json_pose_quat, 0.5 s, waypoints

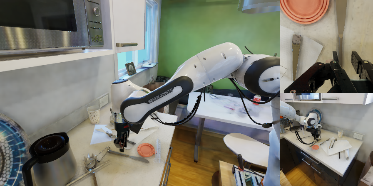R 637 91 55, 0 0 -100, -12 99 0, 30. Camera 335 548 554, 40 -85 -36, -90 -43 1
{"arm": {"position": [0.637, 0.091, 0.055], "rotation": [0.002, 0.060, -0.998, 0.001], "gripper": 0.030}}

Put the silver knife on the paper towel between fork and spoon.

{"arm": {"position": [0.638, 0.091, 0.009], "rotation": [0.003, 0.061, -0.998, 0.000]}}
